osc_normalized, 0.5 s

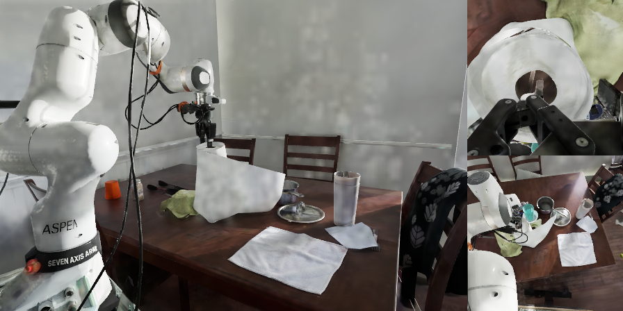R 600 269 294, -2 -2 -100, 19 98 -2, 58. Camera -118 -631 478, 68 70 -20, 71 -70 -3

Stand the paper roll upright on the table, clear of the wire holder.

[0.000, 0.001, -0.017, -0.003, -0.001, 0.000, -0.36]
